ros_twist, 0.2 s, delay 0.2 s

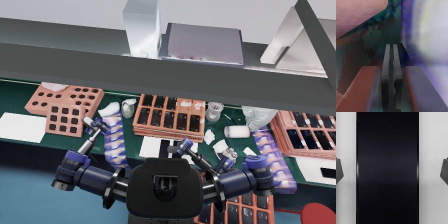R 324 -98 51, 40 -5 -91, -10 -100 1, 88. L 521 662 19, 32 59 -74, -35 -66 -67, 3. Camera -172 8 1371, 53 -1 -85, 2 -100 3

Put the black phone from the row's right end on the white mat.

right_twist: {linear: {x: 0.123, y: -0.161, z: 0.201}, angular: {x: -0.01, y: 0.08, z: 0.05}}
right_gripper: {position: 0.087}
left_twist: {linear: {x: -0.037, y: -0.035, z: -0.002}, angular: {x: 0.00, y: 0.00, z: 0.00}}
left_gripper: {position: 0.003}
